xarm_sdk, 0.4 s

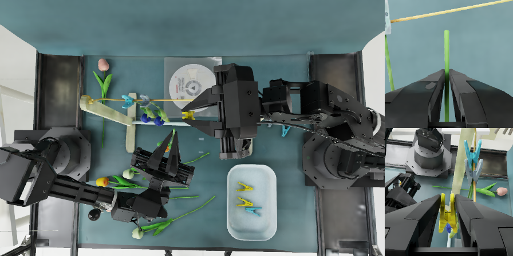R 79 1 502, -3 89 -45, 99 8 9, 13. L 46 48 358, 86 -32 41, -32 -94 -6, 3. Camera 7 -20 975, 10 4 -99, 1 -100 -3
right.set_servo_cartesian([78.6, 1.3, 502.0, 168.7, -62.6, 104.4])
right.set_gripper_position(172)
left.set_servo_cartesian([46.1, 47.8, 357.8, -8.6, -65.7, 168.9])
left.set_gripper_position(36)

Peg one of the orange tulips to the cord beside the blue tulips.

right.set_servo_cartesian([115.3, 56.9, 497.4, 174.4, -67.9, 94.9])
right.set_gripper_position(137)
left.set_servo_cartesian([99.5, 61.7, 381.5, 5.2, -55.3, 159.9])
left.set_gripper_position(0)
